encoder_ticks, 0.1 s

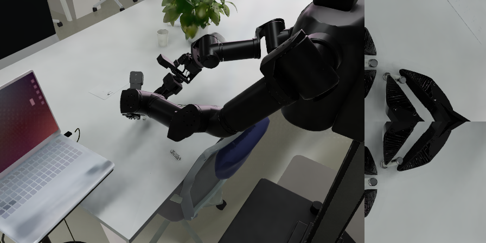R joints -49 -6 51 -51 -22 33 22, 624 47 42, 45 55 -70, 77 -64 0, 19. L joints -43 15 -29 -49 -6 22 -52, 623 97 42, 35 -61 -71, -87 -50 0, 19. Camera -136 901 945, 43 -62 -66, -82 -57 0
1489,1979,2627,1465,1795,2422,2296,19,1554,2214,1716,1495,1982,2294,1458,19

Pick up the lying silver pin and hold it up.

1493,1965,2626,1435,1789,2439,2292,19,1565,2227,1719,1459,1985,2313,1452,19
